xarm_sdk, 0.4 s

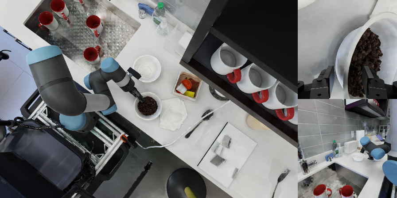R 286 -173 50, -7 -67 -74, -7 -74 67, 34. Camera 201 -302 1433, 8 6 -99, 62 -78 0
arm.set_servo_cartesian([286.4, -172.6, 49.6, 137.9, 0.3, -5.3])
arm.set_gripper_position(340)

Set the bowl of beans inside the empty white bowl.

arm.set_servo_cartesian([286.2, -175.9, 45.4, 138.0, 0.3, -5.2])
arm.set_gripper_position(336)
